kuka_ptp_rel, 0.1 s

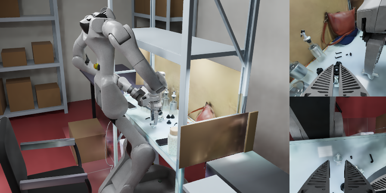R joints -55 -26 -71 -98 -58 22 72, 327 53 58, 5 19 -98, 5 98 19, 46. L joints 117 39 13 -103 4 -2 -16, 400 132 92, 66 -52 -55, -74 -60 -32, 15. Camera -409 -1583 893, 35 87 -34, 93 -38 0

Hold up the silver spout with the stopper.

R: PTP_REL {A1 0.58, A2 -0.31, A3 -0.71, A4 -0.19, A5 0.44, A6 -0.49, A7 -0.26}
R: GRIP(46.3)
L: PTP_REL {A1 -0.04, A2 0.00, A3 0.02, A4 -0.12, A5 -0.03, A6 0.21, A7 -0.04}
L: GRIP(0.0)
